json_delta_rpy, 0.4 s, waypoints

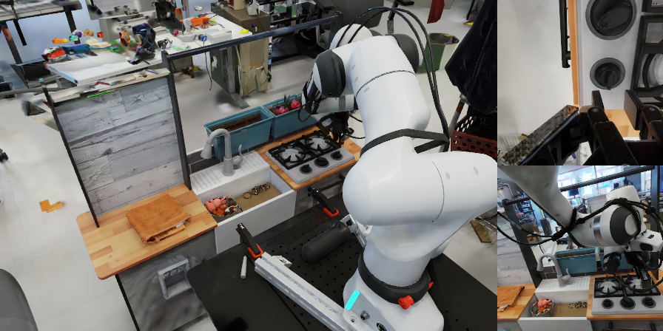R 601 -429 215, 0 -17 -99, 100 2 0, 28. Camera -240 464 1072, 66 -39 -64, -51 -86 0

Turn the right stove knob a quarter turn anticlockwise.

{"arm": {"position": {"x": 9.3, "y": -15.6, "z": -62.6}, "rotation": {"roll": 0.8, "pitch": 0.3, "yaw": -1.3}}}
